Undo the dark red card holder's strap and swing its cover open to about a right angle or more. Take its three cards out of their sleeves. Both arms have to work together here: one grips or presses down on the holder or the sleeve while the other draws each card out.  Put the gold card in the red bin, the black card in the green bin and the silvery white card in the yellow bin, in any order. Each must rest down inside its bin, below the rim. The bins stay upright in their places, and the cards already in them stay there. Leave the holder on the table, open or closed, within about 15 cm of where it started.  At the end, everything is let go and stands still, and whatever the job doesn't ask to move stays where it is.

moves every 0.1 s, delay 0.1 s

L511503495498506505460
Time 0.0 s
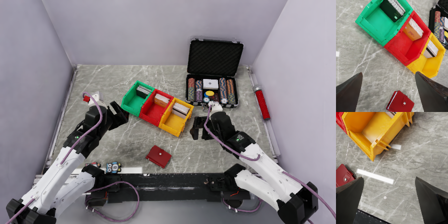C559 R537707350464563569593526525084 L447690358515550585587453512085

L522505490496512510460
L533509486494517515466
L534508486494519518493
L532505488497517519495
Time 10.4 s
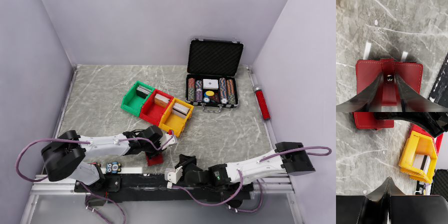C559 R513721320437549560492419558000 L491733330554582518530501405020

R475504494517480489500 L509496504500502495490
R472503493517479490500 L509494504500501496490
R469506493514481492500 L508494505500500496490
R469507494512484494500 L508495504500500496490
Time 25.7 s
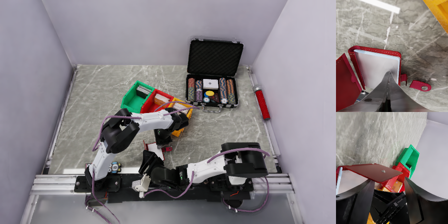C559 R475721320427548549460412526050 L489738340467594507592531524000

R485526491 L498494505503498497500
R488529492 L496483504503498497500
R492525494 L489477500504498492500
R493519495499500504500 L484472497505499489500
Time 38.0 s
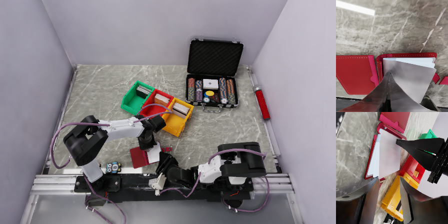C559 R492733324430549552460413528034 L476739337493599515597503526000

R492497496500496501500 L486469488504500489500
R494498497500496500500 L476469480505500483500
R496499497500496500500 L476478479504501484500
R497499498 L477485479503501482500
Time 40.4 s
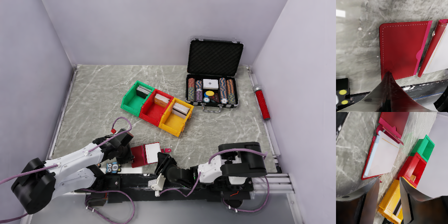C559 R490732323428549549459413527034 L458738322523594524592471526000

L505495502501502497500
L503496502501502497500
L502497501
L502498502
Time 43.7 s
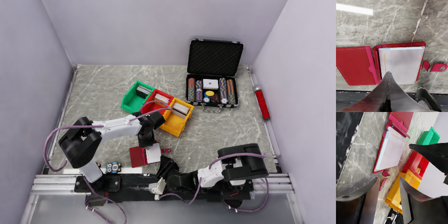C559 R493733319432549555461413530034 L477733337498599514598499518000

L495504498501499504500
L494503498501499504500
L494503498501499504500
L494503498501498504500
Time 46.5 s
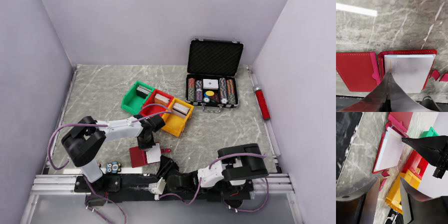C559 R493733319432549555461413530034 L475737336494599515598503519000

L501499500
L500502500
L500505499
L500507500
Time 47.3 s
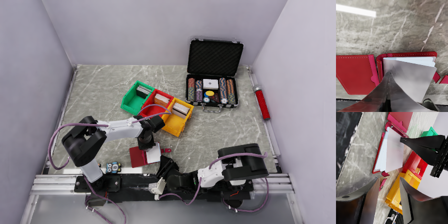C559 R493733319432549555461413530034 L475739337495599516598502519000

L500505500
L500505500
L500505499
L500505499
L500504499
R498500500 L500504499
R495501500 L500504500
R493501502 L500504499
R492502504 L500504499
R494504505 L500504499
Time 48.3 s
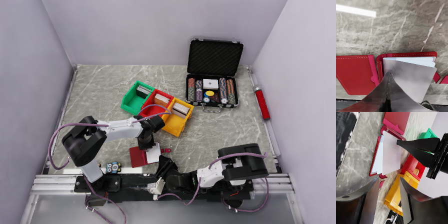C559 R491732319431548554463412530034 L475739337495599516598502519000

R495507507501500497500 L500504499
R495507506501499497500 L500504499
R494506506501499497500 L500504499
R495505505 L500497499
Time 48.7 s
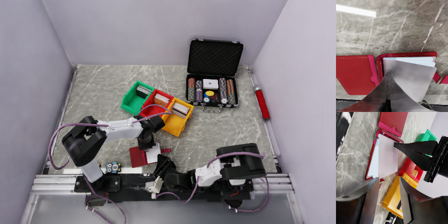C559 R490732320431548555463412530034 L475739337495599516598502519000

R495504505 L500489499
R495504505 L498481498500500499500
R495504505 L496473496500500497500
R496504504 L486469488502499489500
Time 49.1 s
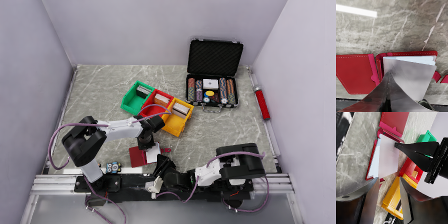C559 R489732321431548554462412530034 L475738336494599516598503519000

R499505502 L477467481504499482500
R502506501 L477474482503499483500
R502505500 L476483481503500482500
R502503500 L481491483503501482500
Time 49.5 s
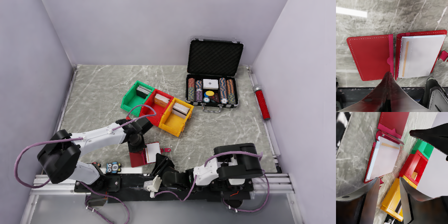C559 R488733322431549554461413529034 L467731332507598519597489521000

R501502500 L482497483502502486500
L486496486503502486500
L493497491503503486500
L490502490502502488500
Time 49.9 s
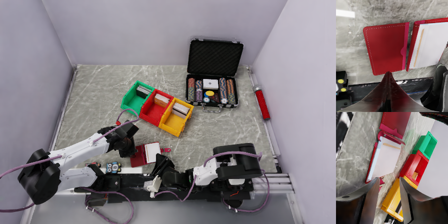C559 R488733322432549554461413529034 L460731326519596521595477521000

L494500493501502490500
L502500498502502493500
L506502501502502494500
L506505502501502496500
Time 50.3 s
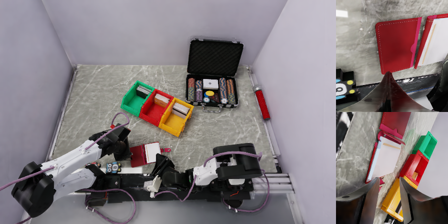C559 R488733322432549554461413529034 L457733324524595522593471521000

L505503502501502496500
L506501504502501496500
L506501504502501496500
L505503504502501497500
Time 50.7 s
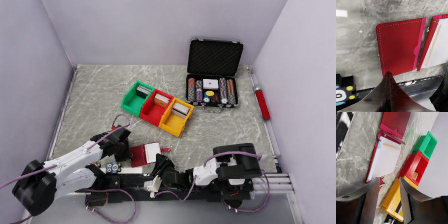C559 R488733322432549554461413529034 L457736324525594521593471520000

L505504503502501497500
L505501503502501497500
L505498503502501497500
L506495504502501497500
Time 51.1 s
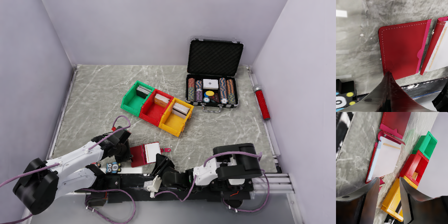C559 R488733322432549554461413529034 L457738323525594521593470520000

L506495503501501497500
L505495503501501497500
L505495502501501497500
L505495503501500497500
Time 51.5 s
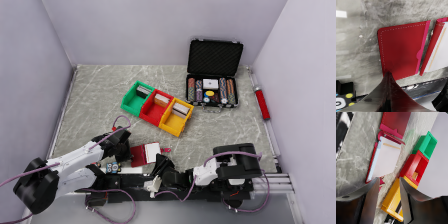C559 R488733322432549554461413529034 L457738324526594522593470520000

L504495503
L503496503
L502496503
L502496503
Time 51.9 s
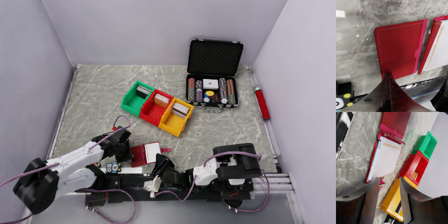C559 R488733322432549554461413529034 L458738324527594521593469519000

L501497503
L501498502
L501498502
L501498502
L501498502
L500499502
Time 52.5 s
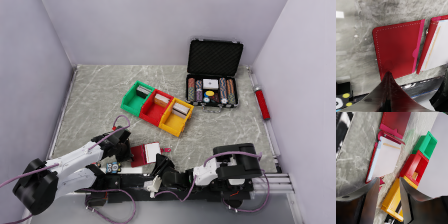C559 R488733322432549554461413529034 L458738324528593522593468519000

L500500501
hold
hold
hold
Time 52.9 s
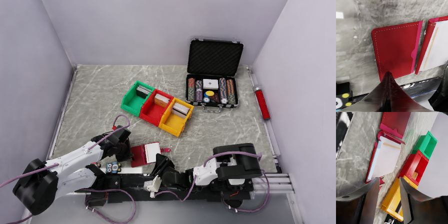C559 R488733322432549554461413529034 L458737324528593523593467519000

R505500498
R509501495
R513501493 L500491500
R514499491 L500482500
R509495491 L504477503498501509500
R504493494 L507477504496501517500
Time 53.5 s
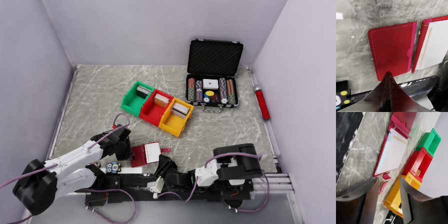C559 R492735321433550555459414529034 L459734326529593524592466519000

R501494497 L509485504493501525500
R501496497 L507494504491499530500
R501497497 L506500508493497528500
R501497497 L508498513495497525500
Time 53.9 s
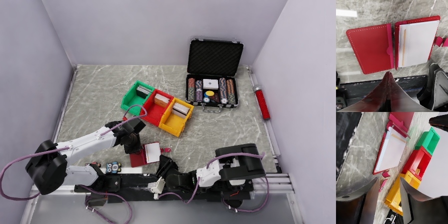C559 R493734320433549555461413529034 L467728330513597518597484516000

R501498497 L503499510498497517500
R501499498 L503503509499498513500
L500506506499498509500
R502502500 L505505508499499507500
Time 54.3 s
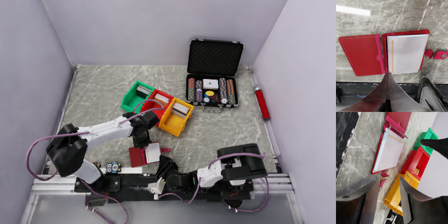C559 R492733319431548555462412530034 L473727335502599516598495518000

L504504506500500506500
L500507503500500505500
L497510500501500505500
L498512500501500505500
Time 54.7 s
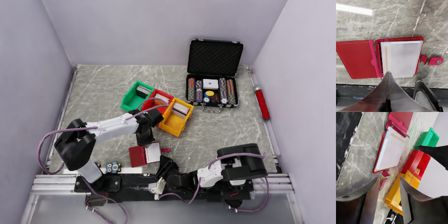C559 R493733319432549555461413530034 L476728337499599515598498519000

L497512500501500504500
L496512498501500504500
L495512497501500504500
L493514496500500505500
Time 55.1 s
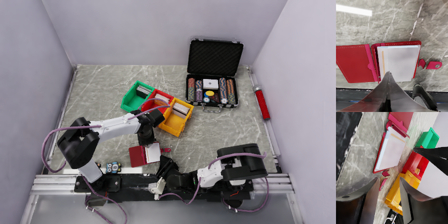C559 R493733319432549555461413530034 L477730339499599516598498519000

L491517494499500505500
L489516493499500506500
L488513492499500506500
L488510492499500506500
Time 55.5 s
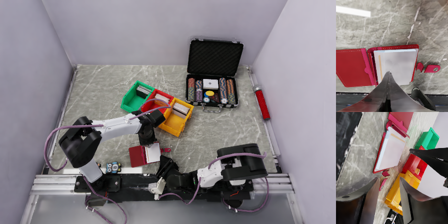C559 R493733319432549555461413530034 L478732339500599516598497519000

L488510492499500506500
L488510492499500506500
L488510492499500506500
L489508492499500506500
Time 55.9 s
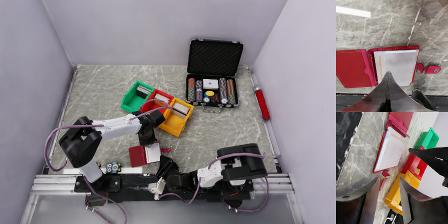C559 R493733319432549555461413530034 L477733339499599517598498519000

L492505495499500504500
L495502497
L496500498
L497500498
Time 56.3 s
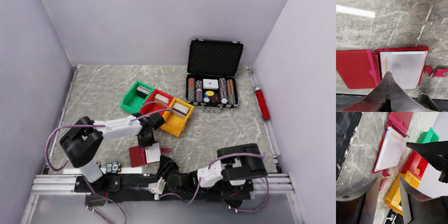C559 R493733319432549555461413530034 L476735338496599516598501519000

L498499499
hold
hold
hold
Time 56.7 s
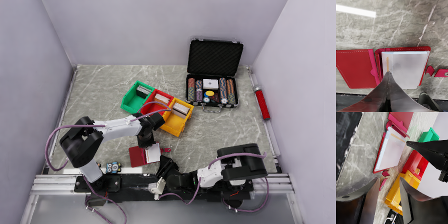C559 R493733319432549555461413530034 L475735338495599516598502519000

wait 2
L501502500
L501505500
L500508500
L499510499
L501508500
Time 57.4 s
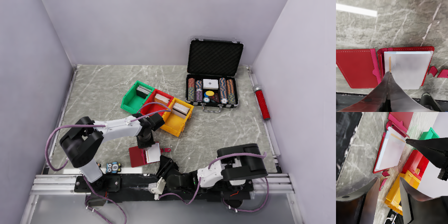C559 R493733319432549555461413530034 L474736337494599515598503519000

L503505502
L504503503
L504502503
L504502502
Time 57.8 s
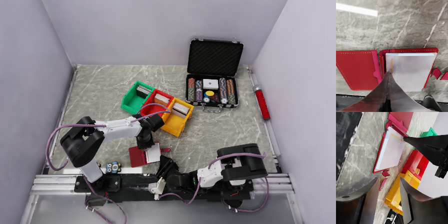C559 R493733319432549555461413530034 L474737336494599515598503519000

L503502502
L503502502
L502501501
hold
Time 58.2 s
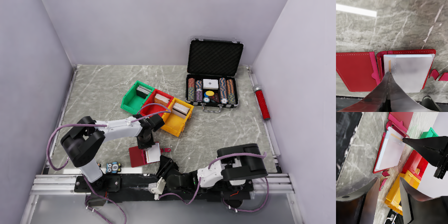C559 R493733319432549555461413530034 L474737337494599516598503519000

hold
L500503499
L499505499
L500507500
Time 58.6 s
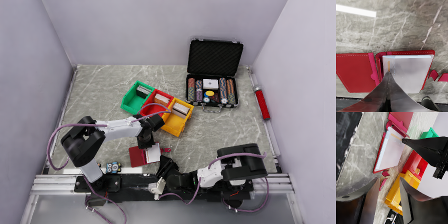C559 R493733319432549555461413530034 L475737337495599516598502519000

L500508500
L501507500
L501505500
L501505500
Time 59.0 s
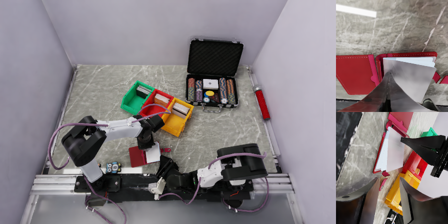C559 R493733319432549555461413530034 L475739337495599516598502519000

L501505500
L501505500
L500505500
L500505500
L500505500
R496500501 L501505500
R493500502 L500505499
R490500504 L500504500
R488500506 L501504500
R489501506 L500504500
R489501506 L500504500
R488501507 L500504500
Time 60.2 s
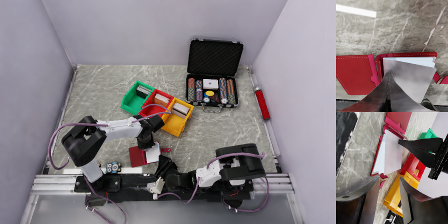C559 R491733320432548555461412529034 L475739337495599516598502519000

R488501506 L500504499
R487501506 L500504500
R488501506 L501504500
R488501505 L500504500
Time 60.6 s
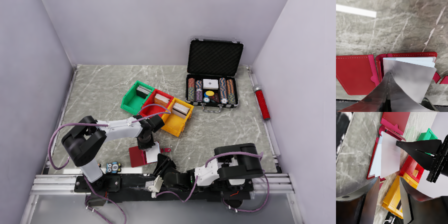C559 R490733322432548555462412529034 L475739337495599516598502519000

R490501504 L501504500
R491501503 L500504499
R493501503 L501504500
R493501503 L500504500
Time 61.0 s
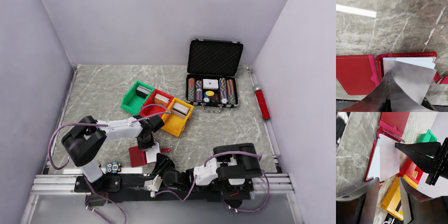C559 R489733322432548555461413529034 L475739337495599516598502519000

R493501502 L500504500
R494501502 L500504500
R496501500 L500504499
L501504500
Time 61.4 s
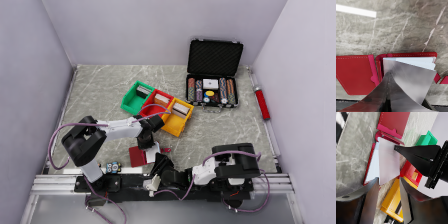C559 R487733323432549554461413530034 L475739337495599516598502519000

L500504499
L500504500
L500504500
L500504500
L500504499
L500497499
L500489499
L497481497500501499500
L495473495500501497500
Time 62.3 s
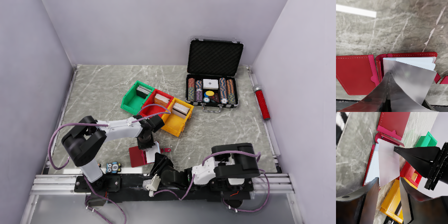C559 R487733323432549554461413529034 L474739337495599516598502519000

L486469488502500489500
L477467481504500482500
L476476481503500484500
L476484481503501482500
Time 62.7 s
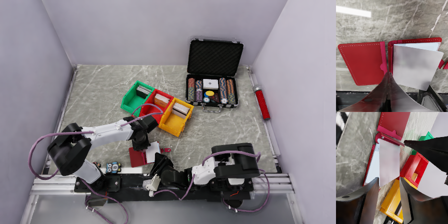C559 R487733323432549554461413529034 L471734334500598517598496520000

L481491483503502482500
L482497483502502485500
L486496486503503486500
L493497491503504487500
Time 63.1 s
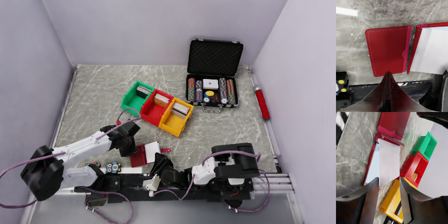C559 R487733323432549554461413529034 L460731327516597521595480522000

L491502490502503488500
L494501493502503491500
L501501498503503492500
L506502502502504494500
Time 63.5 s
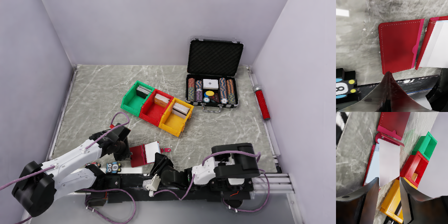C559 R487733323432549554461413529034 L456733324523595522593472522000

L506505503502503496500
L505502503502502496500
L505502504502502497500
L506502504502502497500
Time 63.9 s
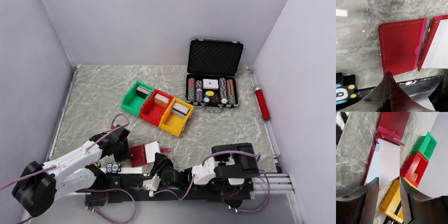C559 R487733323432549554461413529034 L456736324525595521593471521000

L506503504502502497500
L505504503502502497500
L505501503502502497500
L505498504502502497500
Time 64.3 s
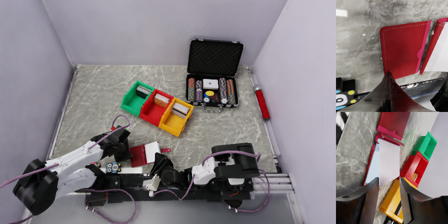C559 R487733323432549554461413529034 L456738324525595521593471521000

L506496504502502497500
L505496503502502497500
L505496503502502497500
L504496502502502497500
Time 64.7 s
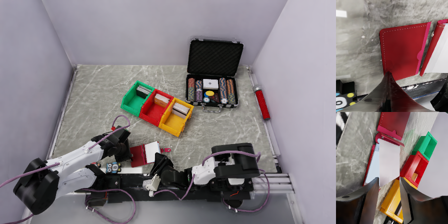C559 R487733323432549554461413529034 L456738324525594522593470521000

L504496502501502497500
L503497501
L502497501
L501498502
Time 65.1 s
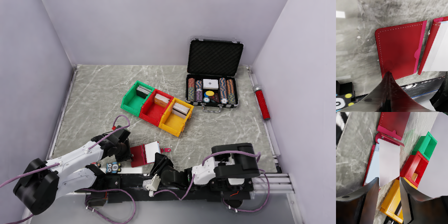C559 R487733323432549554461413529034 L457738324527594522593468519000

L500498502
hold
hold
hold
